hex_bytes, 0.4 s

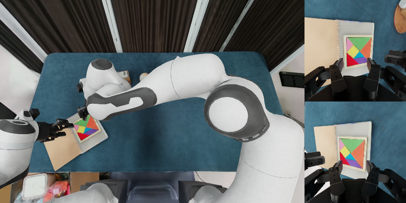R -292 751 250, -37 89 -27, 73 46 51, 54. L -396 751 180, 38 89 26, 73 -45 51, 54. Camera 856, 0 92 40, 100 0 0

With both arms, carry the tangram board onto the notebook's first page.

done
